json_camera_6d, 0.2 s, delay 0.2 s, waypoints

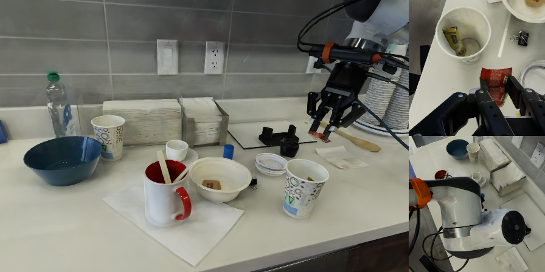R 273 -7 612, -42 90 11, -56 -35 75, 30. Camera 407, 7 -90 -44
{"arm": {"position": [0.273, -0.007, 0.612], "rotation": [-0.715, -0.253, -0.652, -0.559, -0.354, 0.750], "gripper": 0.030}}

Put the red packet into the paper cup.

{"arm": {"position": [0.233, 0.012, 0.543], "rotation": [-0.622, -0.334, -0.708, -0.610, -0.361, 0.706], "gripper": 0.020}}
